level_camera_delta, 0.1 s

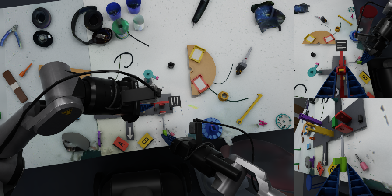R 73 820 -14, -65 63 42, 72 69 6, 15. L 9 619 93, 70 71 6, 8 0 -100, 18. Camera 859, 0 99 17, 100 0 0

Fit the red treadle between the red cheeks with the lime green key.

R500500500500500500485 L506508500499500499486
